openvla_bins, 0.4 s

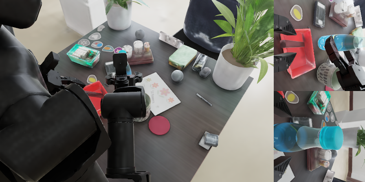R -59 -72 941, -9 -29 95, 99 -8 7, 95. L -226 -1 894, 66 22 72, 37 74 -56, 46. Camera 790, 0 -61 -79

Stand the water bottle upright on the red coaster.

128 127 128 128 128 128 115 128 128 128 128 128 128 106
